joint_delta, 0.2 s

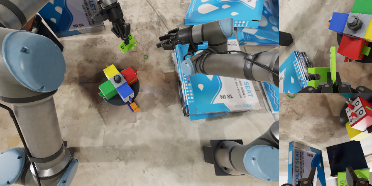R joints -62 -120 -115 11 127 -201, 573 -113 334, 21 79 -57, -93 35 14, 50. L joints -102 -131 -62 -108 62 212, 560 64 348, -54 -35 -76, 41 68 -60, 7. Camera 75 7 945, 33 -1 -94, -1 -100 1

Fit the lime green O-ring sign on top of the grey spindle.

R500500500500500500499 L502518490502524506493
